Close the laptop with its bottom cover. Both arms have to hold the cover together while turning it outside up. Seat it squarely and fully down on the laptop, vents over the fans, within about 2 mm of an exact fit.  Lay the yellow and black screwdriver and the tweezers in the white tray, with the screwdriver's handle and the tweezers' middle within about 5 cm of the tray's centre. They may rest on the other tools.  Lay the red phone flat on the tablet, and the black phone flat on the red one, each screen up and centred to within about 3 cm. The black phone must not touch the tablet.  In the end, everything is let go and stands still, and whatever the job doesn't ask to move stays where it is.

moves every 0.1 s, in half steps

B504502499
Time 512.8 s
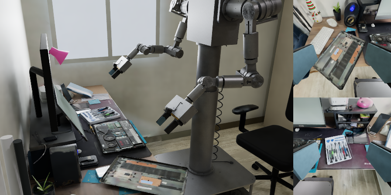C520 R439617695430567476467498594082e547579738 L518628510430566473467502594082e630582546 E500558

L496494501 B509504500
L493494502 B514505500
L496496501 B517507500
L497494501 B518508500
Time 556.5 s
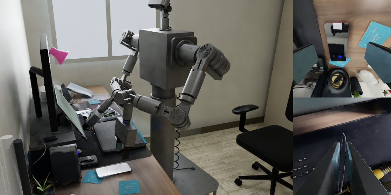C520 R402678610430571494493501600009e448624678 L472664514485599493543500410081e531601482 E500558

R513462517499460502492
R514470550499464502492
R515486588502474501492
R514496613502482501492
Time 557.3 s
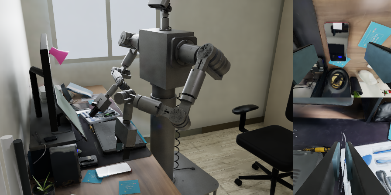C520 R409672646436570468457502590009e444616731 L472664514485599493543500410081e531601482 E500558

R515500623503484499492e530424638
R517502624503486499492
R515500620503486499492
R513500615504486500492
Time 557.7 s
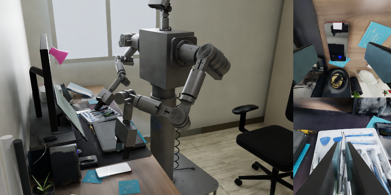C520 R412672670440570461447502585009e448598755 L472664514485599493543500410081e531601482 E500558

R508518577503490502492
R504538540
R502534513e515510502
R501526503e514514499
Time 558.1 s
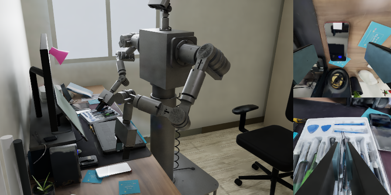C520 R413678678441570460445501584009e450592760 L472664514485599493543500410081e531601482 E500558

R500514500500500500514
R500504500500500500514
R500500500500500500508
hold
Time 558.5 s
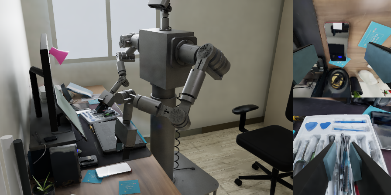C520 R413679678441570460445501583022e450593760 L472664514485599493543500410081e531601482 E500558

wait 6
R503486502495510488500
R509474505492520479500
R508470495483538474500
R506474485475554467500
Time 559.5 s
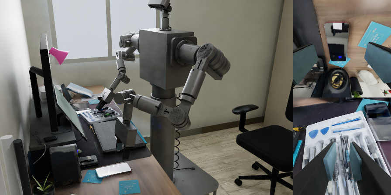C520 R415675678445577466466517593022e451593759 L472664514485599493543500410081e531601482 E500558

R504480465469570463500
R500486453464582463500
R501488443462586462500e547604432
R500488442462586462500e552608417
